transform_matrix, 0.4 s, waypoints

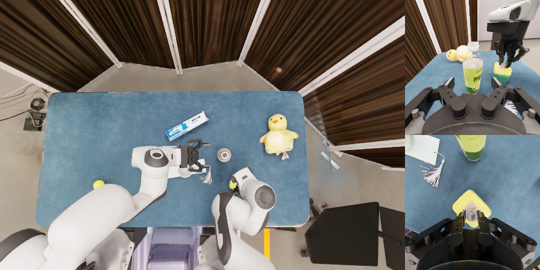R 328 -342 92, -1 2 -100, 54 -84 -2, 26. L 459 -177 145, 9 -92 -39, -100 -8 -4, 85. Camera 435 -140 1048, 13 0 -99, 7 -100 1
right matrix: 0.843 0.538 -0.015 0.328 0.538 -0.843 0.019 -0.342 -0.002 -0.024 -1.000 0.092; gripper: 0.026
left matrix: -0.007 -0.996 0.094 0.459 -0.393 -0.084 -0.916 -0.177 0.919 -0.044 -0.391 0.145; gripper: 0.085

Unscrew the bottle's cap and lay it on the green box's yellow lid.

right matrix: 0.857 0.515 0.006 0.333 0.515 -0.857 0.002 -0.345 0.006 0.001 -1.000 0.090; gripper: 0.000
left matrix: -0.007 -0.996 0.093 0.460 -0.393 -0.083 -0.916 -0.177 0.920 -0.043 -0.390 0.143
